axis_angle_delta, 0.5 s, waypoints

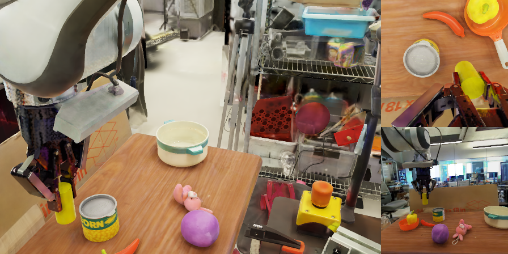R 622 77 127, 0 3 -100, -3 100 3, 30. Camera 270 411 494, 34 -81 -48, -92 -39 0

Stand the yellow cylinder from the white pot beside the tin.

position: -0.1 1.4 -3.5; rotation: -0.82 0.05 -0.57 2.2; gripper: 0.0
